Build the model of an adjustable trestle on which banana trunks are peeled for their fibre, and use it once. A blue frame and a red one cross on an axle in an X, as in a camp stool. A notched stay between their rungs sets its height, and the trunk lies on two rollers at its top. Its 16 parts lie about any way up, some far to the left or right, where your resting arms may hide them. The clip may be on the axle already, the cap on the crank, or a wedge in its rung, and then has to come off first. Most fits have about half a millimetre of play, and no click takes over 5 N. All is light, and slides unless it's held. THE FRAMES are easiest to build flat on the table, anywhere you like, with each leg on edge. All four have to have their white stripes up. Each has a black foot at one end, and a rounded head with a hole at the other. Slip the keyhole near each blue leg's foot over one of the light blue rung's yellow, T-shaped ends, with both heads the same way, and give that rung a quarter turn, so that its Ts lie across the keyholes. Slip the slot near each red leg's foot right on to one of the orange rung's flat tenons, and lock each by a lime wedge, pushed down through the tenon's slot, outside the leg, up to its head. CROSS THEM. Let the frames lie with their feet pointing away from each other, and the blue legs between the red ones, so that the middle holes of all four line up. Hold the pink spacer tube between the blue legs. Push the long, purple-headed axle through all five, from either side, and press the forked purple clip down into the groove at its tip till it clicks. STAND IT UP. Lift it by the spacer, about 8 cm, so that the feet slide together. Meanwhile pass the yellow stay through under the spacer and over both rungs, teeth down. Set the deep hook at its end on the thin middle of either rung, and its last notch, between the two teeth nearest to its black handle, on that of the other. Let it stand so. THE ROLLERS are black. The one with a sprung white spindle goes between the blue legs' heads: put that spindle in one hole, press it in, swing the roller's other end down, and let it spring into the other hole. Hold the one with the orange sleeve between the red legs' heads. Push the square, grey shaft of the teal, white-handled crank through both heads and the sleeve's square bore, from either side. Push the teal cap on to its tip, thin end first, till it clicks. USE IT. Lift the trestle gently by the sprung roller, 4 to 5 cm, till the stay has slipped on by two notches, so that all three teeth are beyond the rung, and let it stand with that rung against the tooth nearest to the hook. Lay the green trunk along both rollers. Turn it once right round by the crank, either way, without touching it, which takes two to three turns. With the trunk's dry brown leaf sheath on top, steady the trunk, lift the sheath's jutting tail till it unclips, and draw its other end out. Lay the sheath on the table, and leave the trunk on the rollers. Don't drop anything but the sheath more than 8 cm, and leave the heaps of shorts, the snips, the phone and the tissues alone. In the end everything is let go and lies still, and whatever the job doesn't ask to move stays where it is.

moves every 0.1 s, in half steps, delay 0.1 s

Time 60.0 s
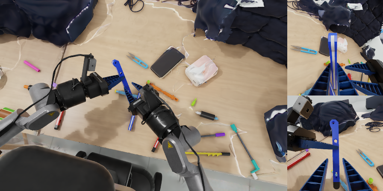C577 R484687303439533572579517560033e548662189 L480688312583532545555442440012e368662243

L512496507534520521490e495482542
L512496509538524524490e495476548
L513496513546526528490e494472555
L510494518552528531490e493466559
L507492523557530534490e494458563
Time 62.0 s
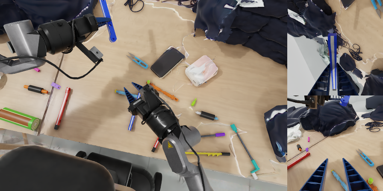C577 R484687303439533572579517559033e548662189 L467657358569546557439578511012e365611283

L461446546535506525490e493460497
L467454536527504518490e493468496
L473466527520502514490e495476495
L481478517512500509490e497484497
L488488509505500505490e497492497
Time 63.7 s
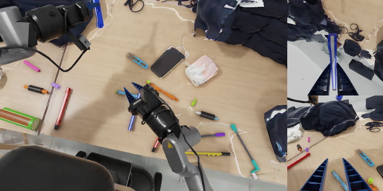C577 R484687303439533572579517559033e548662189 L462659362560553560424561523012e368606284

L553686367461508534490e561544533
L544694336460512540490e571548533
L525686316461514546490e577550529
L500668307467518551490e582548524
L481638313472520550490e580544516
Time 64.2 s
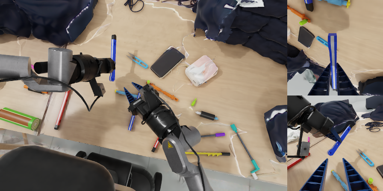C577 R484687303439533572579517559033e548662189 L467707321535588533406532513012e383617291

L465606334480522548490e574538509
L458574364487522542490e565532505
L462548400491518531490e550524503
L478526441496512517490e531514501
L496508474499506506490e516506500
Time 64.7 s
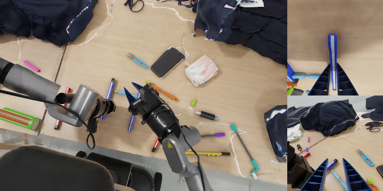C577 R484687303439533572579517559033e548662189 L457726292508598519403503525012e396624293

L504500491
L505500495
L505500495
L504500493
L504500493
L505500495
hold
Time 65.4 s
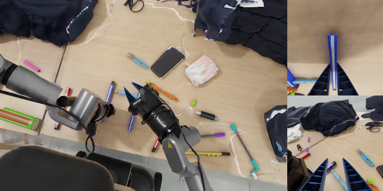C577 R484687303439533572579517559033e548662190 L457726291508598519404503526012e398625293

hold
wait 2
R500514500494492493500
R500526500487484487500
R501522504489484486500
R499520504491484486500
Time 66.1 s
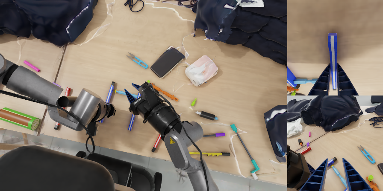C577 R485691302436540566575516564033e551661194 L457726291508598519404503526012e398625293

R498528500488480482500
R499524502491484486500
R501522504492484483500
R500528500488480482500
R501520504492484483500
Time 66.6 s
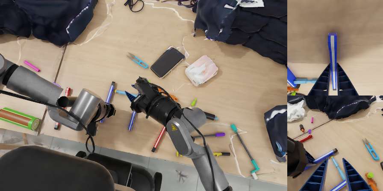C577 R484698302433557548565513574033e555657206 L457726291508598519404503526012e398625293

R501522504492484483500
R500528500492480481500
R501522504494484483500
R499522502494484483500
R496526501492482481500
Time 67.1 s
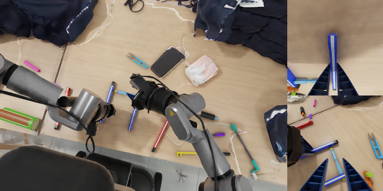C577 R485704302437568536557510582033e555654217 L457726291508598519404503526012e398625293

R497522503494484483500
R497518505496484484500
R499520502496484484500
R499518502497486486500
R498516500497488488500
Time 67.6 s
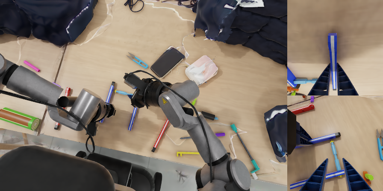C577 R485710302444579523545506589033e553651227 L457726291508598519404503526012e398625293

R498516500497490488500
R498514500497490488500
R498514500500490490500
R499512502500492492500
R498512500498492492500
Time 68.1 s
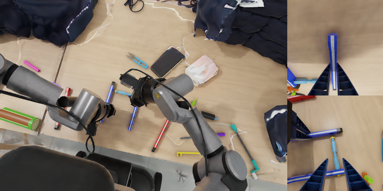C577 R485713302450585518538504592033e551650232 L457726291508598519404503526012e398625293

R498510500498492492500
R498508500499494494500
R498508500499494494500
R498510500500494492500
R498510500500492492500
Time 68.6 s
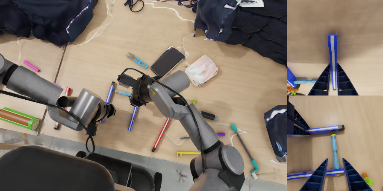C577 R485716302454588514534502594033e549649235 L457726291508598519404503526012e398625293

R498510499498492492500e498486519
R498510500500494492500e498486519
R502508501500494492500
R502510501500492492500
R500510502500492492500
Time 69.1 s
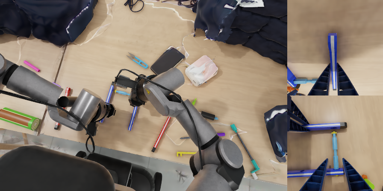C577 R485718302459590512529501596033e548647238 L457726291508598519404503526012e398625293

R498506500
hold
hold
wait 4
R500506500
R500510498
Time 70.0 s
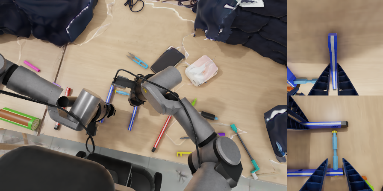C577 R485719302461592510526500597033e547647240 L457726291508598519404503526012e398625293

R500512498
R500514498
R500512498
R498512499
R500512498
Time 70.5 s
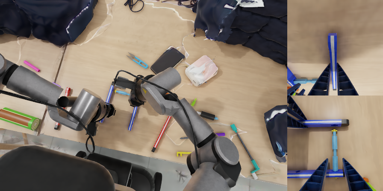C577 R485722302461592511526500597033e546648240 L457726291508598519404503526012e398625293

R500508498
R500508498
R498510500
R500512498
R500512498
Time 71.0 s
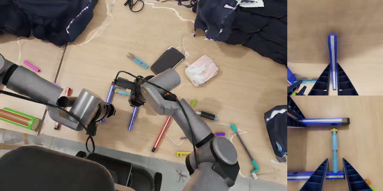C577 R485724302461592511526500597033e545648239 L457726291508598519404503526012e398625293

R500512498
R500510498
R500508498
R500506498498500500467
R500504498499500502467
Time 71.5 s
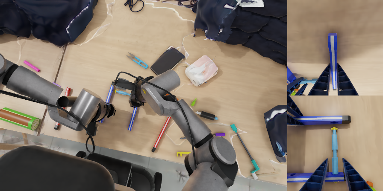C577 R485726302461592510526500597019e544649239 L457726291508598519404503526012e398625293

R500500500500500502481
R500500500500502500488
R500500500500502500488
R500500500500500500488
hold
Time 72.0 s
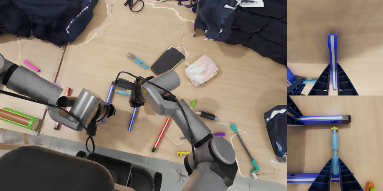C577 R485726302461591510526500597013e544649239 L457726291508598519404503526012e398625293

hold
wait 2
R500496498501500504490
R498494499
R500496500
R500496502
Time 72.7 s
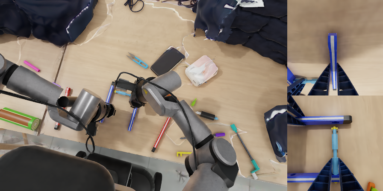C577 R485726302459591510526501597013e545649239 L457726291508598519404503526012e398625293

hold
hold
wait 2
L502500500500500502490
L505502497
L507502496
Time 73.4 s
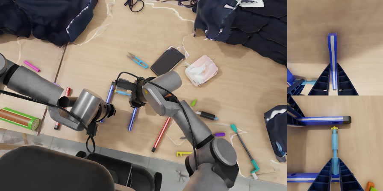C577 R485725302459591510526501597013e545649239 L458726290507598519404502526012e399625293

L505500497500498502490
L507500496
L508500498
L506500499
L508500498
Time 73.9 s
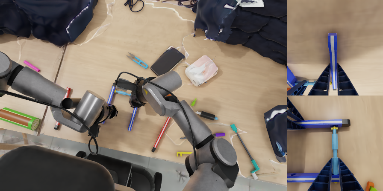C577 R485725302459591510526501597013e545649239 L459726290506598519403501526012e401626293

L508500498
L508498500
L510498500
L508498498
L508500498
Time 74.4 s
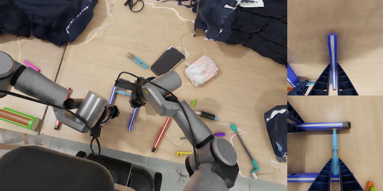C577 R485725302459591510526500597013e545649239 L461726289506598519403501526012e403626293

L510500498
L508500498
L508500498
L508500498
L508498498
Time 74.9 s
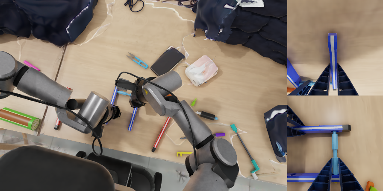C577 R485725302459591510526500597013e545649239 L463726289506598519403501526012e404627292

L508498498
L510500498
L508500498
Le511492502
Le509492502
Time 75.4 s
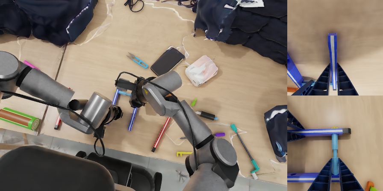C577 R485725302459591510526501597013e545649239 L464726288506598519403501525012e406627292

hold
hold
hold
L500500500500500502514
L500500500500500502507
hold
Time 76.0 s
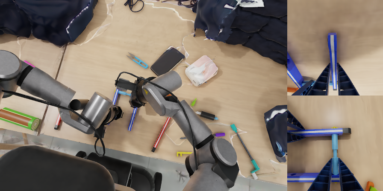C577 R485725302459591510526500597013e545649239 L465726288506598520403501525017e407626293

hold
hold
hold
hold
L500456498500500500521
L500410498500500500521
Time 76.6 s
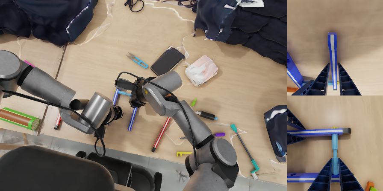C577 R485725302459591510526501597013e545649239 L464723287505598519403500526028e407625293

L504432507501500498511
L502478510
L497498503
L497498503
L497498503
L497498503
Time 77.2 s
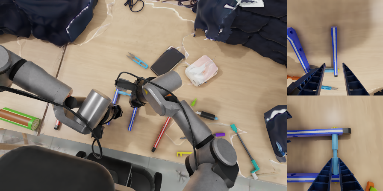C577 R485725302459591510526501597013e545649239 L465715288506598520403500526039e406619294

hold
L490500502498500500500e490500500
L464506504493498504500e467500499
L427512503485496508500e436500496
L397514497478496511500e409500488
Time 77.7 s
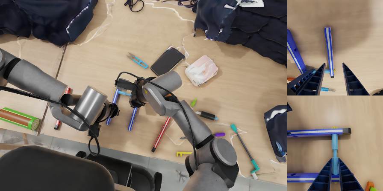C577 R485725302459591510526501597013e545649239 L457716289503599514403499526039e398618293

L375512492474496512500e391496480
L365508484473494508500e382488468
L361504475473494506500e381480456
L365498468475494506500e390474450
L379492466476494503500e405470446
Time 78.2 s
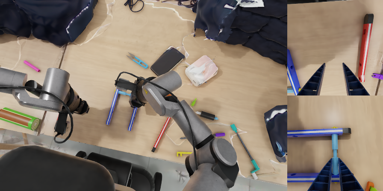C577 R485725302459591510526501597013e545649239 L423717284495599490403497524039e372615286

L398488468482496500500e422470448
L424488474487496499500e443474456
L455494482492496500500e469484472
L482498492e489494490
L497500497
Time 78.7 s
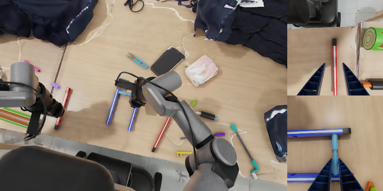C577 R485725302459591510526501597013e545649239 L407715279495598480403500522039e358609277

hold
hold
hold
R500502500484500504490
R498502499468500505490
R499498506464502506490
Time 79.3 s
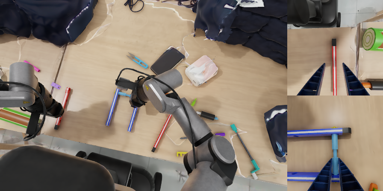C577 R485726301457590500525512596013e542648242 L407715278496598480402500522039e358609277

R499498506465502508490
R501498506479502505490
R501498506494502499490
R500500500500500500514
R498500499500500500509
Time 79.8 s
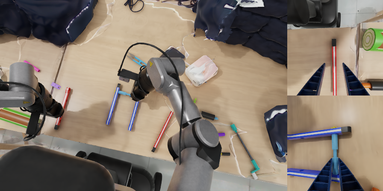C577 R485725302454588486525528593014e533644251 L407715278495598480402500522039e358609277

R500500498500500500506
hold
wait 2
R508488500515500494500
R515472501530500489500
R510484491536496488500e581496452
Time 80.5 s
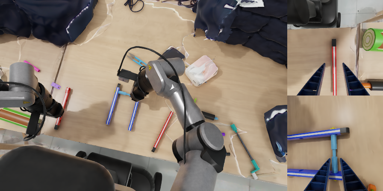C577 R487722303458591497527516595022e539645247 L407715278495598480402500522039e358609276

R502498489536496488500e562496457
R500506484534496488500
R495504487535496490500
R494504485535496490500
R494504485535498492500
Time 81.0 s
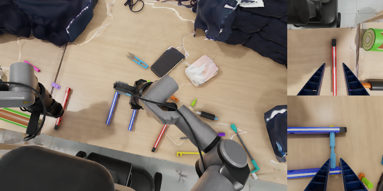C577 R487722303467591525526483595022e551646236 L407715278495598480402500522039e358609276

R494504483534498494500
R494506483533498492500
R494506483534498494500
R492506481534498496500
R494510485520500497500
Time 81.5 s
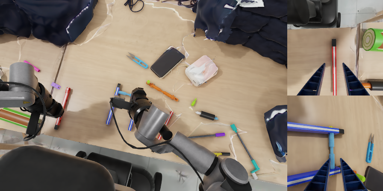C577 R487721302474577558522446581022e554653222 L407715278495598480402500522039e358609276

R489514488
R490508502502498500500
R495508505504498499500
R495508505504500499500e484516485
R495510503504500499500e482520484
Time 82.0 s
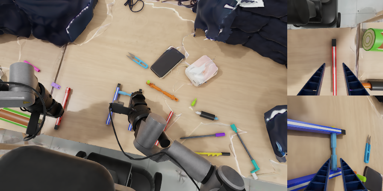C577 R486723301474575561521443580022e552657217 L407715278495598480402500522039e358609276

R495510503
R497508503
hold
Re494506493
R498500500502500500478e494506493
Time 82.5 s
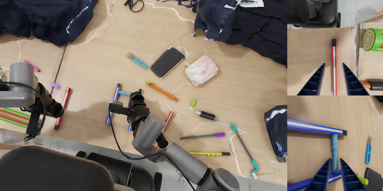C577 R485725302475574562520442579022e550659215 L407715278495598480402500522039e358609276

R500500498500502502478
R498500499500500500487
R500500500500500500487
R500500500500500500487
R500500500486500503490
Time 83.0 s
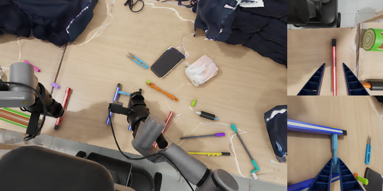C577 R485725302475574562521442579013e550658217 L407715278495598480402500522039e358609277

R500500500471500507490
R505500503467500508490
R510500506469500507490
R510500506469500507490
R510500506468502505490
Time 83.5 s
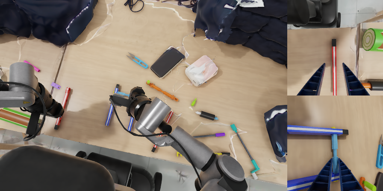C577 R484725301467586538524469592013e551652228 L407715278495598480402500522039e358609277

R510500506468502505490
R508500506466502506490
R508500506467502508490
R506500507467500508490
R506502507467502508490
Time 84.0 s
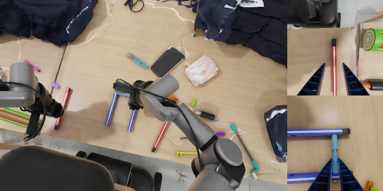C577 R484725301460591512525498597013e547647239 L407715278495598480402500522039e358609277

R506502507468502505490
R506502507468502505490
R505500505467502508490
R505502505481502505490
R503502505496504499490
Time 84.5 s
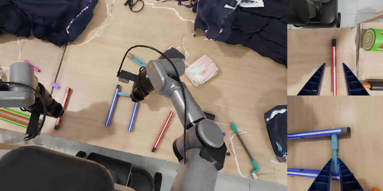C577 R485725301454587486524528593013e535643251 L407715278495598480402500522039e358609277

R503502503500502498514
R502502501500500500509
R502500500500500500506
hold
hold
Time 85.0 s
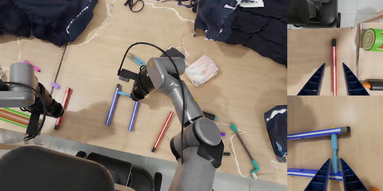C577 R485725302454588486525528593022e535643251 L407715278495598480402500522039e358609277

hold
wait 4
R506490501513498495500
R510478500526496490500
R504484493533494490500
R498496490533496490500
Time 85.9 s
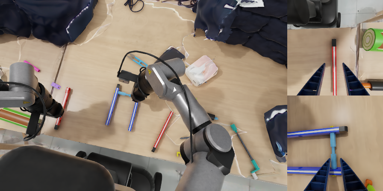C577 R487722303459591500525511596022e542644246 L407715278495598480402500522039e358609277

R495504487533496490500
R493502487533496492500
R492502485531498493500
R494502485531498493500e527508459
R492504485532496495500e523512458
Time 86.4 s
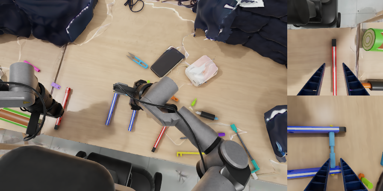C577 R487722302467591526525482595022e552646235 L407715278495598480402500522039e358609277

R492504485532496495500
R492504483532498495500
R490504484532498495500
R491508486518498498500
R487512489
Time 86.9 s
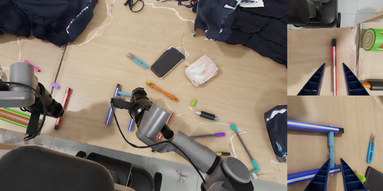C577 R487723300472581552521452585022e555652223 L407715278495598480402500522039e358609277

R488506503
R491508504502500501500
R493508504
R492510500502500500500
R492508502504498499500
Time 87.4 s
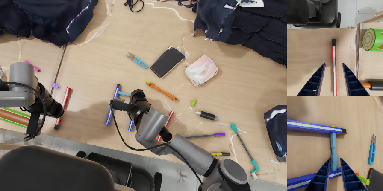C577 R486724302472580554521450584022e553654222 L407715278495598480402500522039e358609277

R490506500
R494504499
R493500497
R493500497500500500478
R493500497500500500478
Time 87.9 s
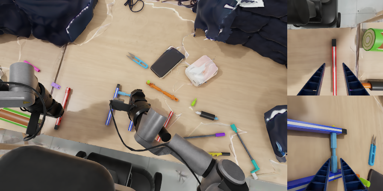C577 R486725302473579555521449584013e553654222 L407715278495598480402500522039e358609277

R491500498500498502487
R496500499500500502487
R500500498500500500487
R502500500484500504490
R500500500471500507490
